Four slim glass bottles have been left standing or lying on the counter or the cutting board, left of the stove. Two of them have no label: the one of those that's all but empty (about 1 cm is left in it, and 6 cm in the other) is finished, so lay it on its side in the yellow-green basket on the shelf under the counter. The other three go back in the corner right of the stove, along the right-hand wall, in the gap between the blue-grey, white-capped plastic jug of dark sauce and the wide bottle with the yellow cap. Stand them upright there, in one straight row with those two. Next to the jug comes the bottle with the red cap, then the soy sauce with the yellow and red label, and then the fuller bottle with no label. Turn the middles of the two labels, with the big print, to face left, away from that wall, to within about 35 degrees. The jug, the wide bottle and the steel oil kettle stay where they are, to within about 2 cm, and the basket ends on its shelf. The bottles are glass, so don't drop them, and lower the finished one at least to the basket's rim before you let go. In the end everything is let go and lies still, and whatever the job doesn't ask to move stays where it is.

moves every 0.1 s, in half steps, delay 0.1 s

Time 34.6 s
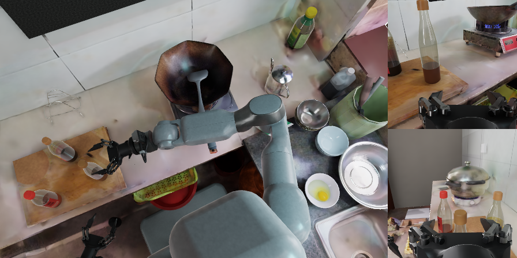C571 R401761309408528472471500596090e559713337 L410803264521538590597500477087e425721132

R453518499500500500476
R465514495500498500483
R476508491
R474508494
R481504493500500500460
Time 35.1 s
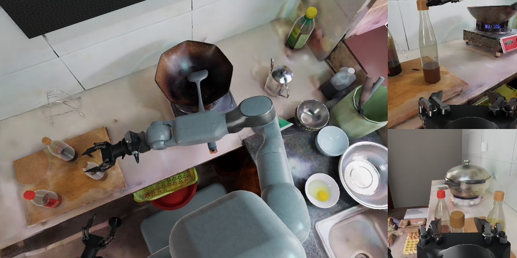C571 R394764309408528472471500596067e553715336 L410803264521538590597500477087e425721132

R493500495500500500460
R498500499500500500460
R501500498500500500464
R501500498500500500472
R500500500500500500472
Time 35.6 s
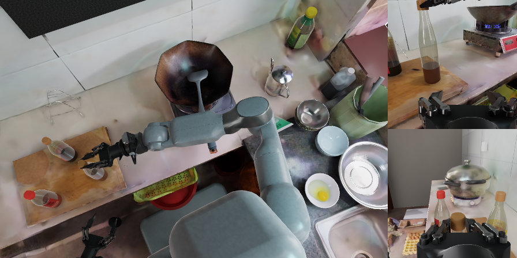C571 R392764308408528472471500596030e551715336 L410803264521538590597500477087e425721132

R501500498500500500472
R500488500
R500474500
R500454500
R496432499
R491436501500500506490
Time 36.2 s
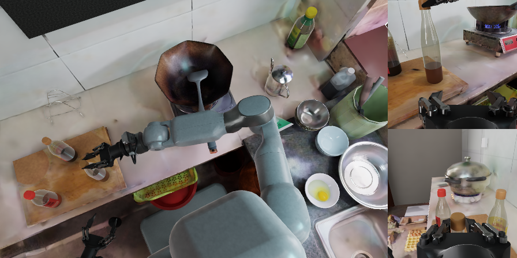C571 R394763308409532472471502596030e551714336 L410803264521538590597500477087e425721132

R489450502501500509490
R492470503502500507490
R493474502500500506490
R494474500500498506490
R494472500500498506490
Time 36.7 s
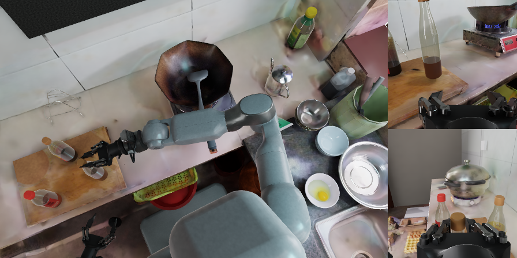C571 R393759308409530472471501596030e552712337 L410803264521538590597500477087e425721132

R495478502
R495484502
R497492501
R498496499
hold
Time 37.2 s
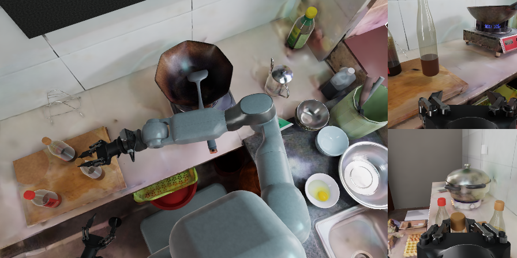C571 R393756308408529472471501596030e552712337 L410803264521538590597500477087e425721132

hold
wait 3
R518488505500504500490
R533476509500506500490
R547468512501506498490
R550468515501508498490
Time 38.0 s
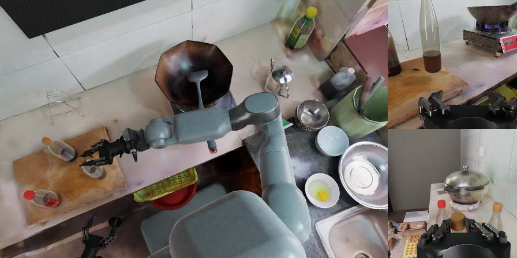C571 R396753309408528474473501596029e557710337 L410803264521538590597500477087e425721132

R552466516500508500490
R553468514500508500490
R553468514501508498490
R553468514501508498490
R552466516502508501490
